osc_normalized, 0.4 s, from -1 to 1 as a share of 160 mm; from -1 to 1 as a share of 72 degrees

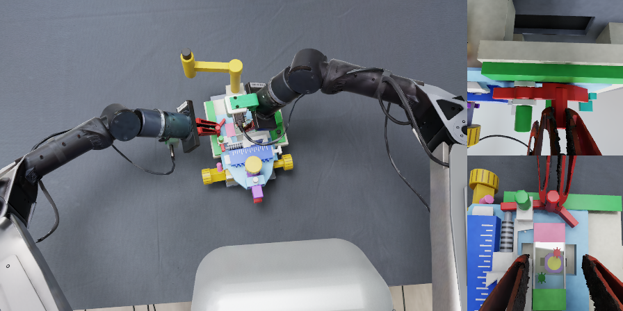R 490 -13 148, -5 51 -86, 99 11 1, 39. L 482 57 132, 6 -79 -61, 100 8 -1, 11. Camera 169 47 1035, 26 -3 -97, -10 -99 0

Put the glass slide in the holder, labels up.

[0.000, 0.000, 0.000, 0.000, 0.000, 0.000, 0.22, 0.002, -0.020, 0.000, -0.001, 0.001, -0.096, 1.00]
